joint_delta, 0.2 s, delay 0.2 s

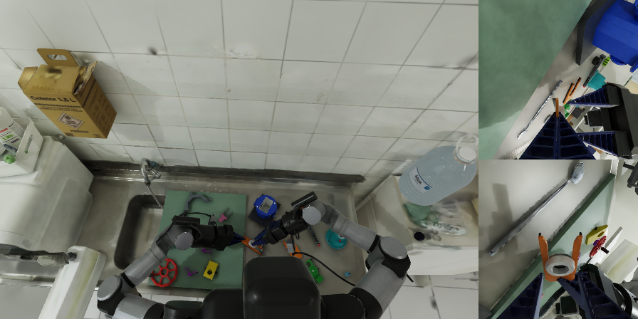R joints -54 -60 55 -105 -118 56 77, 279 -6 66, -28 73 -62, -65 34 68, 43. L joints -22 62 -29 -119 102 50 27, 291 45 57, 8 -82 -57, 52 -45 72, 3. Camera 58 50 1170, 48 0 -88, -2 -100 -1

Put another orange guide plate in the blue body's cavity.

R499479483502478521489499 L500500500500500500500497
